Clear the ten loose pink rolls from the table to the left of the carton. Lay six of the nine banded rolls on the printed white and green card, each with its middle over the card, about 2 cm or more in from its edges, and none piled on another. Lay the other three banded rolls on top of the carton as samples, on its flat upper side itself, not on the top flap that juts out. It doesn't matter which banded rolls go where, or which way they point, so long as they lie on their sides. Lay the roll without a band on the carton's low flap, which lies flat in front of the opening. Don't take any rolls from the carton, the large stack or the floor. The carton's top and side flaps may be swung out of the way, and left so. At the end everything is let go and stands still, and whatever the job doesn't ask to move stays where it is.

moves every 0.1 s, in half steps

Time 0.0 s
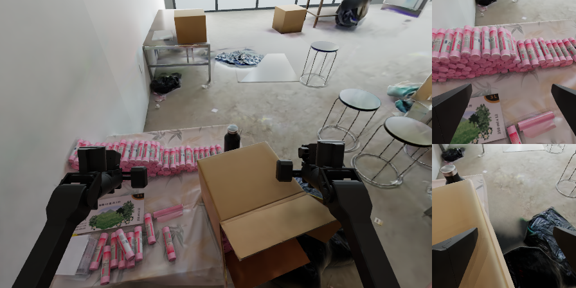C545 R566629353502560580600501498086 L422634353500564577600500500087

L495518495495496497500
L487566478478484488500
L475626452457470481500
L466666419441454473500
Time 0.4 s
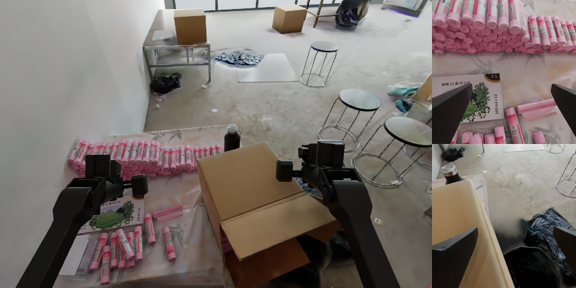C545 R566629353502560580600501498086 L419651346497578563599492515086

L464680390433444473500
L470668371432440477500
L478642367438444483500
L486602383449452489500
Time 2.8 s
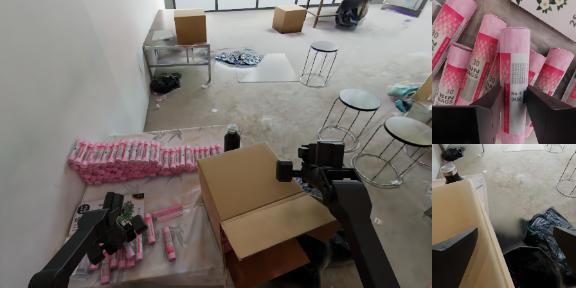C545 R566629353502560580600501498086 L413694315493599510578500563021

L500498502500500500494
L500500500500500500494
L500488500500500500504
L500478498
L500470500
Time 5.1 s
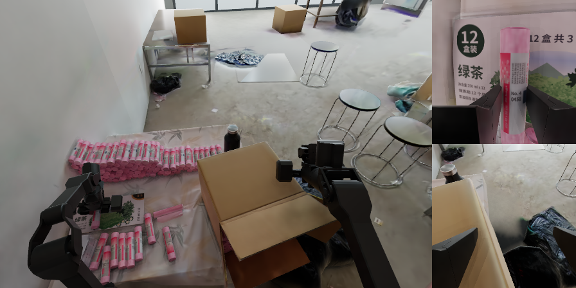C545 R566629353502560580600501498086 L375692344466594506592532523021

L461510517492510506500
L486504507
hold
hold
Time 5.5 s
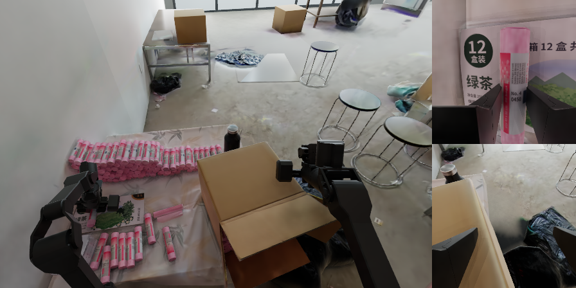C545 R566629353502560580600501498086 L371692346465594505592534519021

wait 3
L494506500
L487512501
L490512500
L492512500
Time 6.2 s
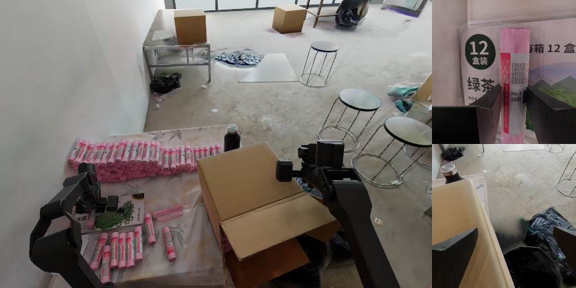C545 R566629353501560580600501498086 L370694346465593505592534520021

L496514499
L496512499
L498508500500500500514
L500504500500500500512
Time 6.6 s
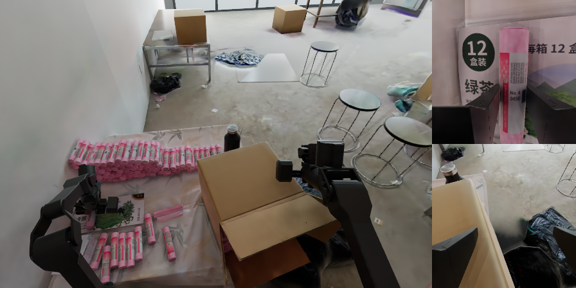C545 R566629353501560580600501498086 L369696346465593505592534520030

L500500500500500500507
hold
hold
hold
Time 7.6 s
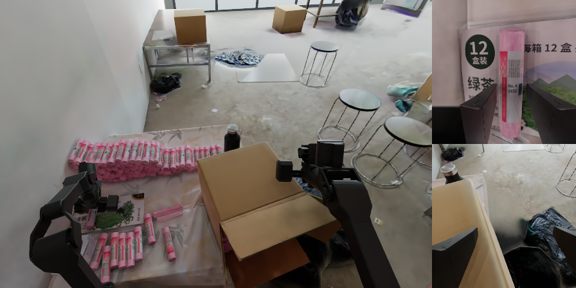C545 R566629353501560580600501498086 L370693346465594505592533519035

L510474502502500500512
L504484501500498500505
L500492502
L500498502
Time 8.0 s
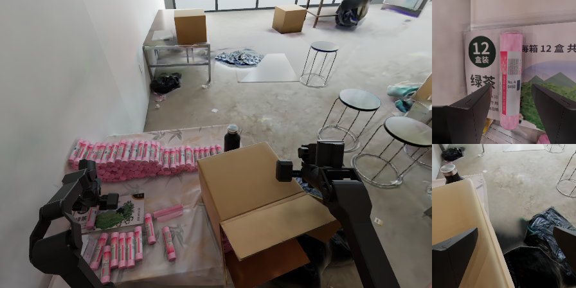C545 R566629353501560580600501498086 L371690346465594505592533520043

L500498502
L500500500
L508500502
L528500505502500499500
L557500510507500496500
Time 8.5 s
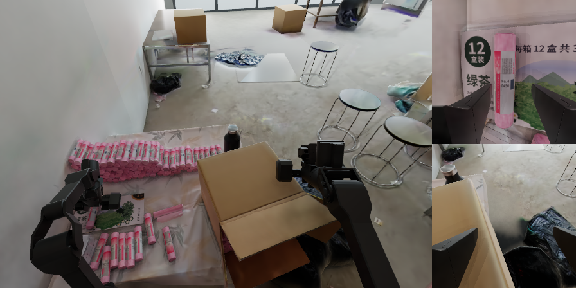C545 R566629353501560580600501498086 L375690347465594506592533520043

L586500511510498492500
L611500509511496488500
L628502501510496486500
L641502488510496484500
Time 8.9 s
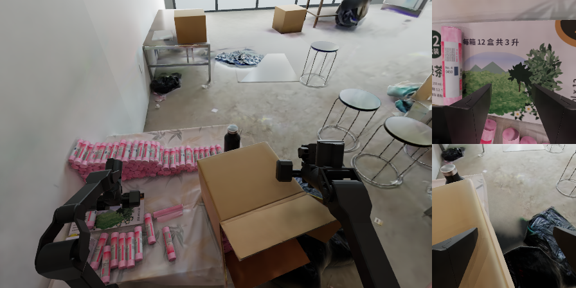C545 R566629353501560580600501498086 L398690348472595512594524524043

L648504475509494482500
L647502463507494479500
L643504447505494481500
L631506436502492482500
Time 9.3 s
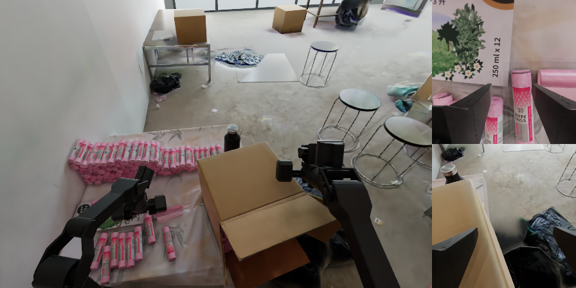C545 R566629353501560580600501498086 L427690339484597516595511529043

L619508429499492481500
L601508424498492483500
L585506424497494487500
L567506428496494491500
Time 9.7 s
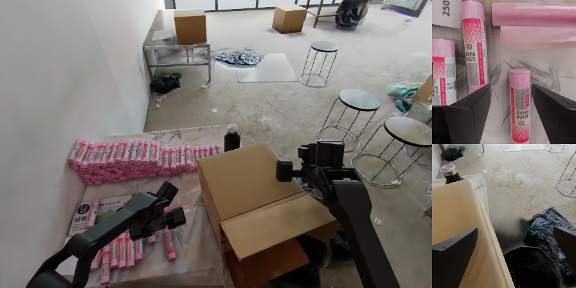C545 R566629353501560580600501498086 L446691325493599514594502534043

L552506441496494491500
L534506455496496493500
L517504473
L507500489
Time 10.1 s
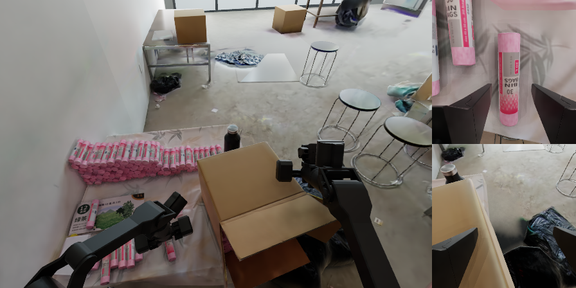C545 R566629353501560580600501498086 L452692317496599512593500536043

hold
hold
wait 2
L498508501500498500500
L496518501
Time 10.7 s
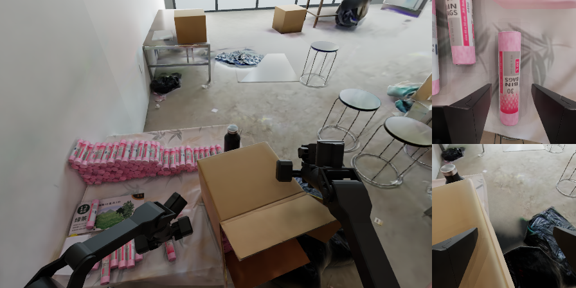C545 R566629353501560580600501498086 L452693317496599512593499537043

L498524500
L498526500
L500524500
L500524500
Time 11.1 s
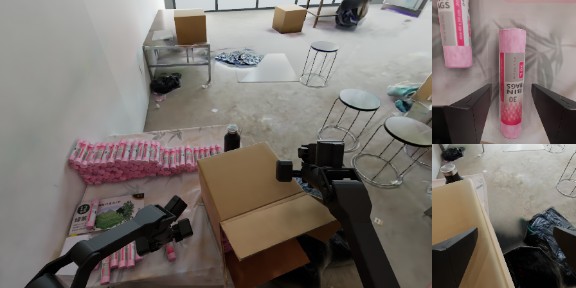C545 R566629353501560580600501498086 L452698317496599512593499537043

L500522500
L500514500
L500504500500498500471
L500500500500498500471
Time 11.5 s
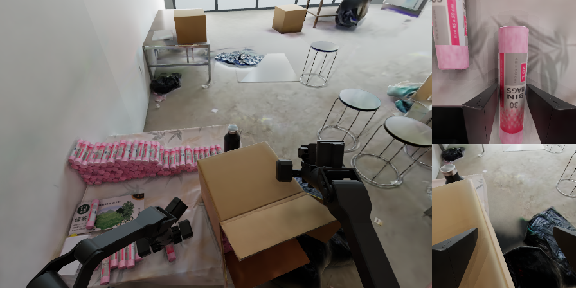C545 R566629353501560580600501498086 L452700317496599512593499538025

L500500500500500500485
L500500500500500500494
L500502500500500500494
L500500502500500500494
L500488500500500500504
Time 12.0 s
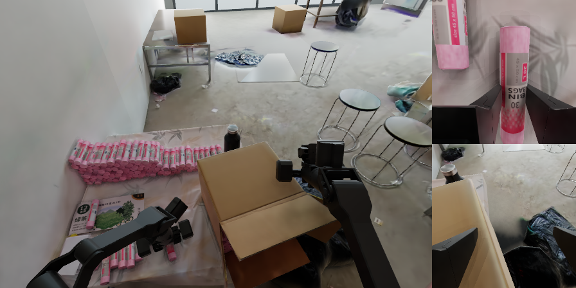C545 R566629353501560580600501498086 L452700317496599512593499538021

L502476500
L500470500
L500470500
L500468500
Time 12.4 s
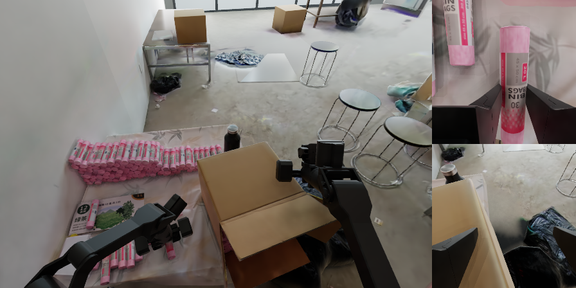C545 R566629353501560580600501498086 L452694317496599512593499538021

L500474500
L500486500
L500496500
hold
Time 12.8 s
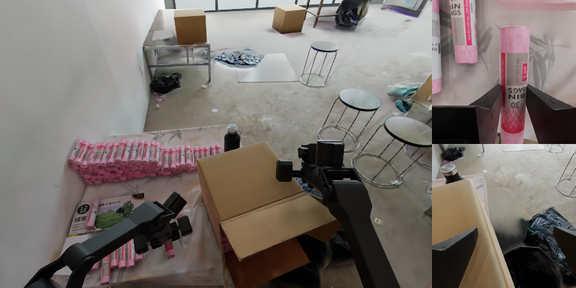C545 R566629353501560580600501498086 L452692317496599512593499538021

hold
L497498505
L490498516
L482496531500502500500
L470496544498506500500
L455496555498506500500
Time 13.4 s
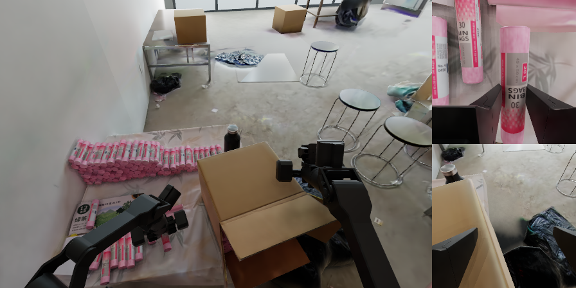C545 R566629353501560580600501498086 L447691323496599511593500536021

L443496562498506500500
L430496567498508500500
L415498567498508500500
L399498567500508500500
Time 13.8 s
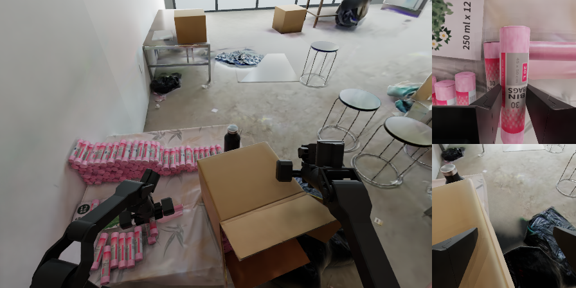C545 R566629353501560580600501498086 L432691337497599510595500532021

L388500561500508500500
L378502552501508502500
L372504542501508502500
L371506530500508500500
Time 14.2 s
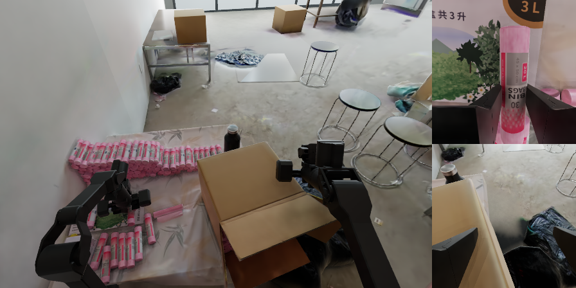C545 R566629353501560580600501498086 L407691346497599510596500527021

L375504520502508500500
L383504508501508502500
L395506499501506502500
L412504497502506500500
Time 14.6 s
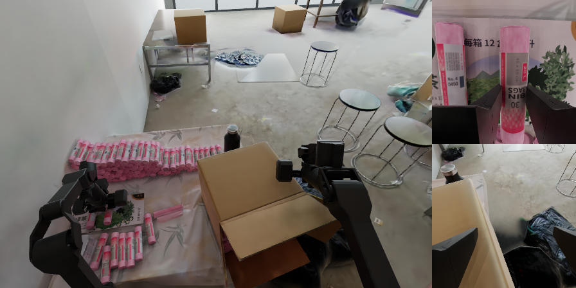C545 R566629353501560580600501498086 L384693348497599511597500523021

L435502496
L464500497
L486502499
hold
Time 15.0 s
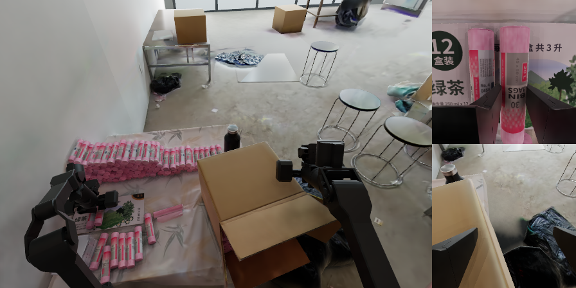C545 R566629353501560580600501498086 L378693347498599511598500521021

hold
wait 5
L502508499
L502514499
L502518499
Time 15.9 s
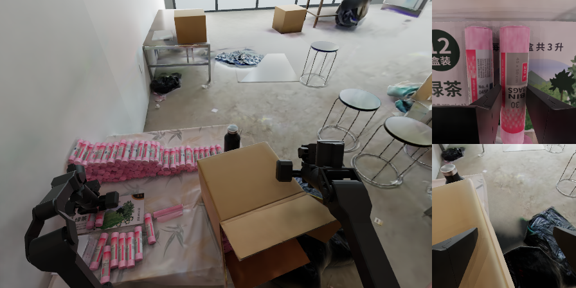C545 R566629353501560580600501498086 L378695347498599511598500521021

L500516500
L500512500
L500506500500500502514
L500502500500502502512
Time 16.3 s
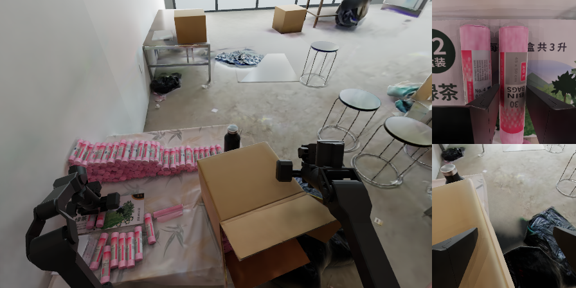C545 R566629353501560580600501498086 L378696347498599512598500521031

L500500498500500500507
hold
hold
hold
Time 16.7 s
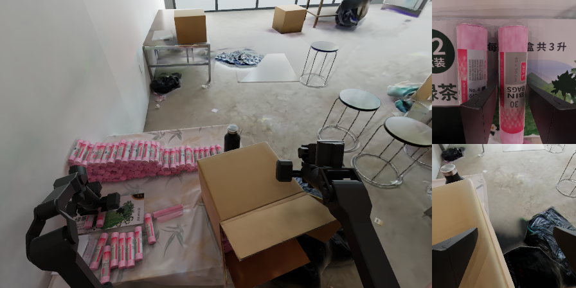C545 R566629353501560580600501498086 L378697347498599512598500521032

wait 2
L499490498
L500476500
L500472502
L502474500500500500512
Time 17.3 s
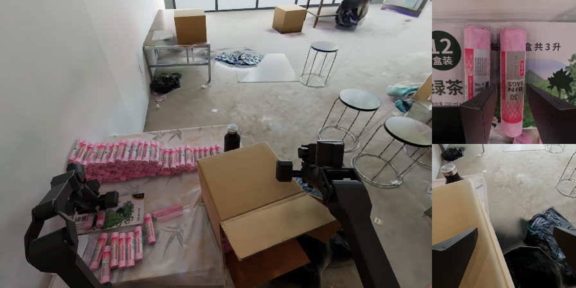C545 R566629353501560580600501498086 L378693347498599512598500521035

L500474498500500500512
L500484500500500500505
L500494502
hold
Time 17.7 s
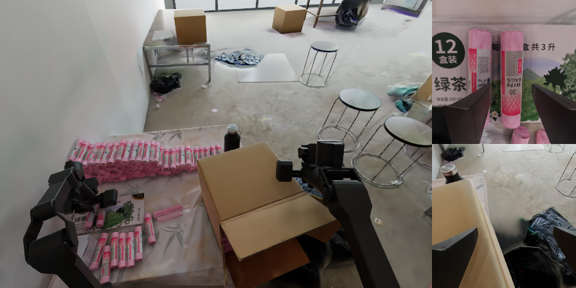C545 R566629353501560580600501498086 L378690347498599512598500521043

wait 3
L506498501
L529498501501500504500
L557496502504498509500
L582496500507496512500
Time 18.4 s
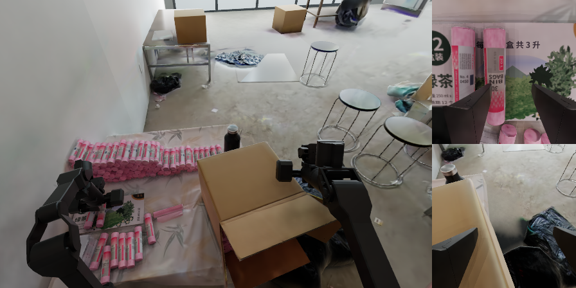C545 R566629353501560580600501498086 L386689347494599513598503521043

L600494496511494513500
L609496484513492514500
L614498473517490513500
L612502466524490510500
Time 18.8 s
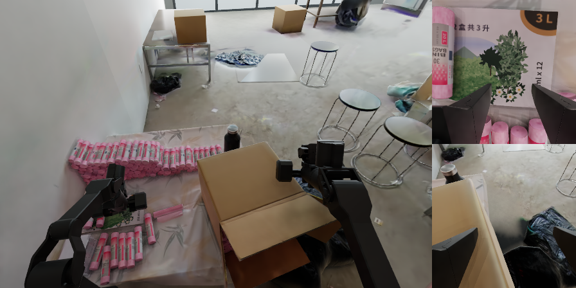C545 R566629353501560580600501498086 L408689344483596523596510528043

L605504458527492507500
L594508453528492503500
L579510450529492499500
L564512452526494496500
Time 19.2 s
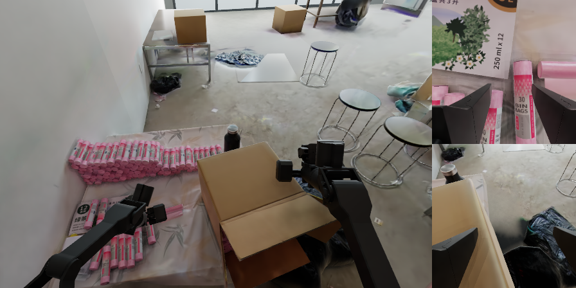C545 R566629353501560580600501498086 L426691334480589540594506534043

L549510459522494495500
L533510467518496494500
L519506482511498497500
L508500494
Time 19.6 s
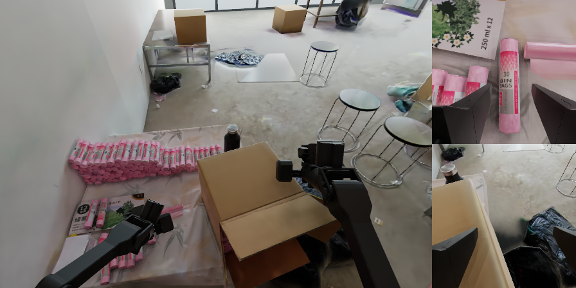C545 R566629353501560580600501498086 L432692329481585549593500536043

hold
hold
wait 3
L498512501
L498522501
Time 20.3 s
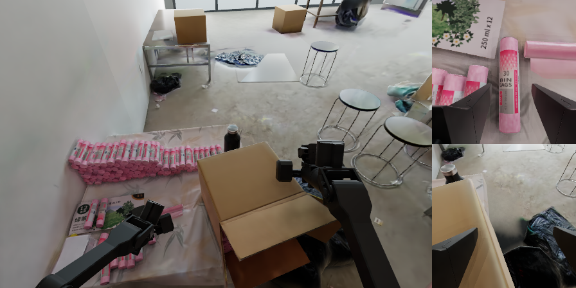C545 R566629353501560580600501498086 L432693329481585549593500537043

L498516501
L500514502
L500520500
L500518498
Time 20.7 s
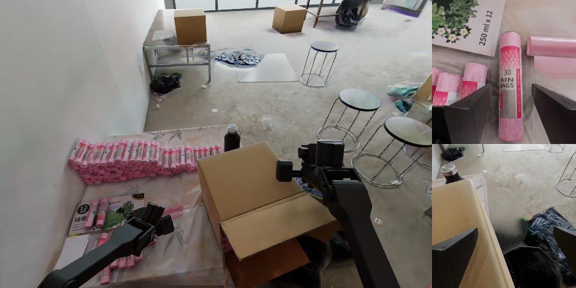C545 R566629353501560580600501498086 L431697329481585549593500537043

L502514500
L500516500
L500516500
L500516500
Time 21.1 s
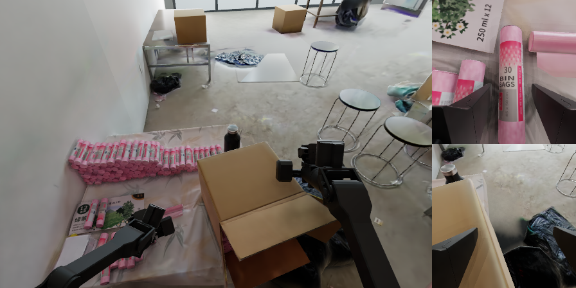C545 R566629353501560580600501498086 L431700329481585549593500537043

L500510500
L502504500500500498471
L502500500500500500471
L500502498500500500485
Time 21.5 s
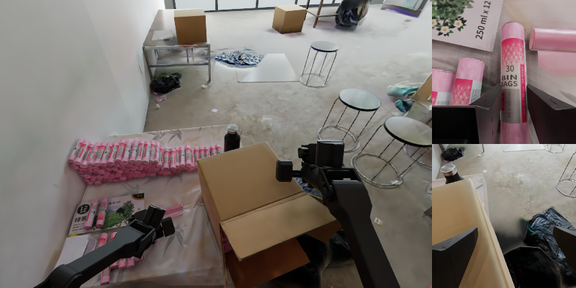C545 R566629353501560580600501498086 L432700329481585549593499537021

L500500500500500500494
L500502500500500500494
L500502500500500500494
L500488500500500500504
L500476500
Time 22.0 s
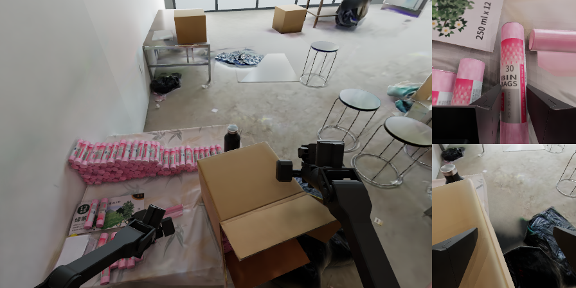C545 R566629353501560580600501498086 L431699329481585549593500537021

L500480500
L500482500
L502476500
L501482502
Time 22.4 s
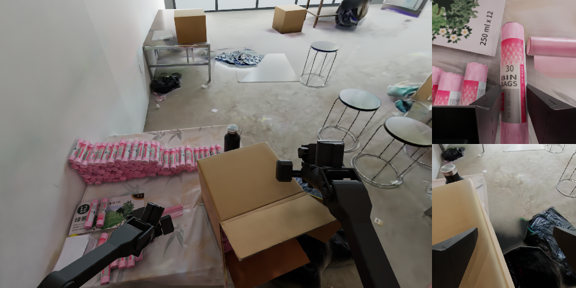C545 R566629353501560580600501498086 L431695329481585549593500537021

L501492502
hold
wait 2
L509490506500504498500
L531468518505512495500
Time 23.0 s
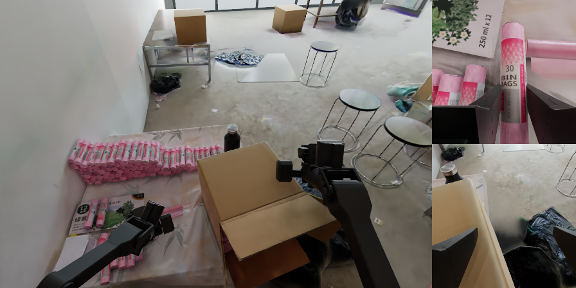C545 R566629353501560580600501498086 L433693330483585550594498535021

L560436531509524490500
L588404536513536489500
L608378531516544485500
L617358517520548484500
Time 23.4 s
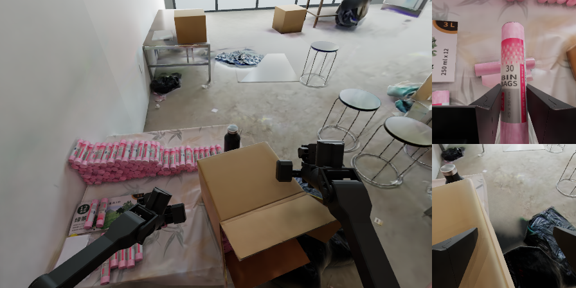C545 R566629353501560580600501498086 L451674336504580559599488510021

L616348498521552483500
L610346480521552483500
L593356467520548486500
L574376461517540488500
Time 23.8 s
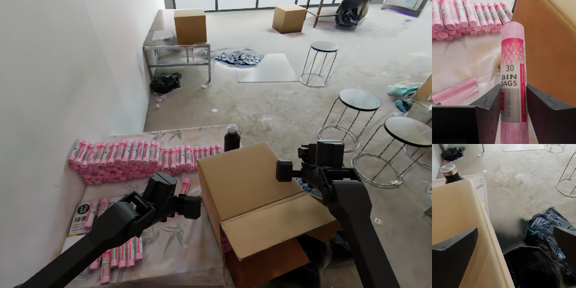C545 R566629353501560580600501498086 L471644332534570563594478474021

L550404463515530489500
L529440474508520494500
L511476490502508499500
L502496499
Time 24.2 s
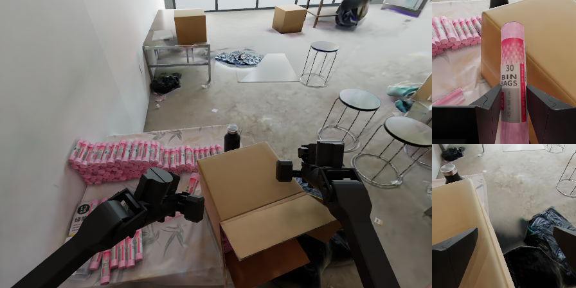C545 R566629353501560580600501498086 L476634328544565562589476462021

hold
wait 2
L504496501502502500500
L516492502500508506500
L532484504499516512500
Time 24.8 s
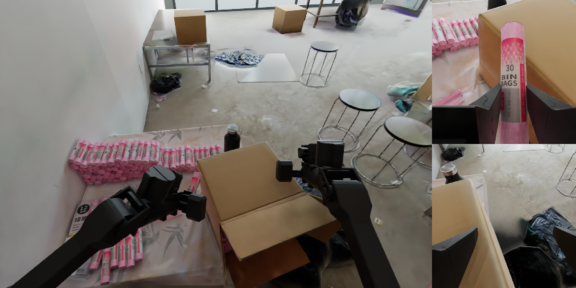C545 R566629353501560580600501498086 L479633329544566561589478460021

L548480506498524516500
L558480506498530518500
L569482505499534520500
L573488504499536522500
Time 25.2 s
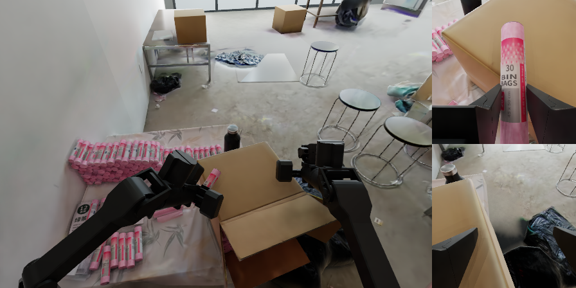C545 R566629353501560580600501498086 L491629330547573550580489442021

L574494502499536522500
L570498499499536520500
L563502497500532518500
L553506495499528514500
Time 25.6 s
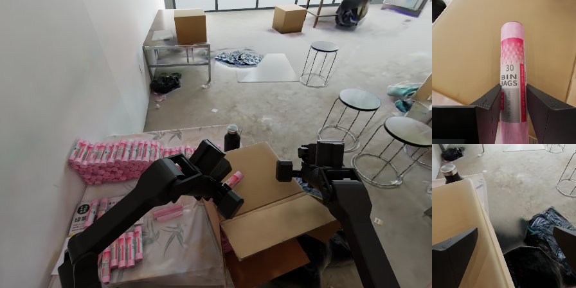C545 R566629353501560580600501498086 L504629329547580538565498424021

L541510494497522512500
L524506496499514506500
L509502498500506502500
hold
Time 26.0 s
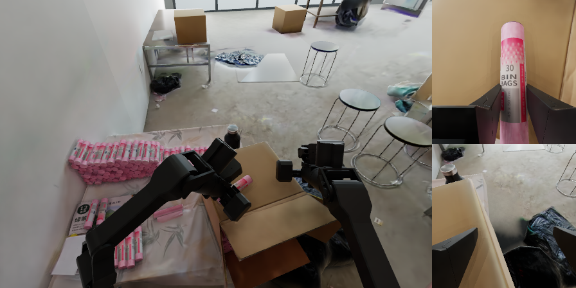C545 R566629353501560580600501498086 L508630329547582534559500419021

hold
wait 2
L500508502
L498514501
L500518502
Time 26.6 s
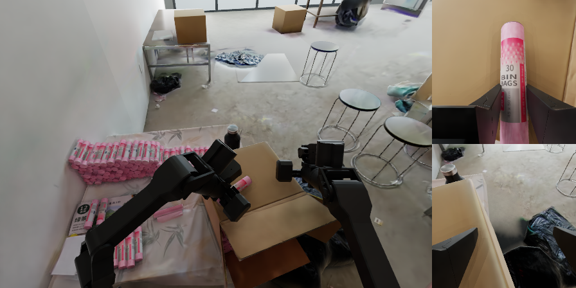C545 R566629353501560580600501498086 L508632329546582533559499419021

L500516500
L500512500
L500504500502500500514
L500500500502500500512
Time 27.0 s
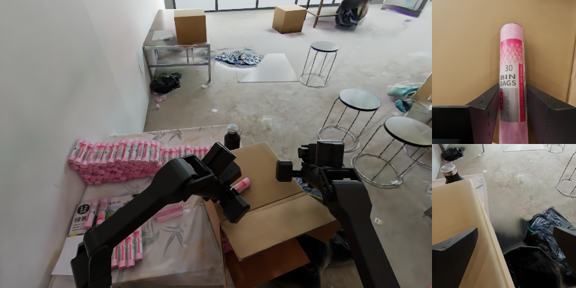C545 R566629353501560580600501498086 L508634329547582533559499419031

L500500500500500500507
hold
hold
hold
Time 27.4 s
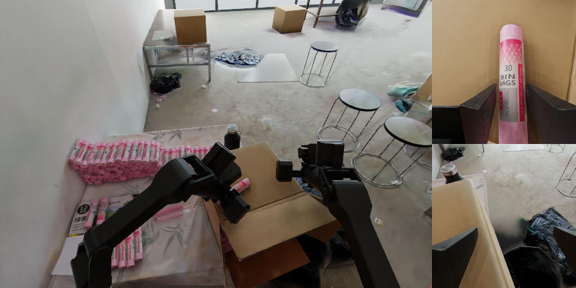C545 R566629353501560580600501498086 L508634329547582533559500419032

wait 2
L498488500
L498476500
L498474500
L499476498500500500512
